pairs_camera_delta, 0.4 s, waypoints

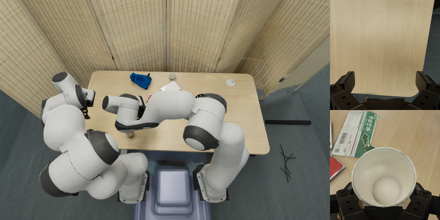R -97 28 1080, 58 19 79, 34 82 -45, 66. L -459 7 1041, 2 47 88, 3 88 -47, 85. Camera 1173, -1 -47 -88

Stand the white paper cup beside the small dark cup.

R: position x=-68 y=+61 z=-14 rotation rx=+0.6 ry=-0.2 rz=-2.2 grip=+1 | L: position x=+0 y=+0 z=+0 rotation rx=-0.1 ry=+0.1 rz=+0.0
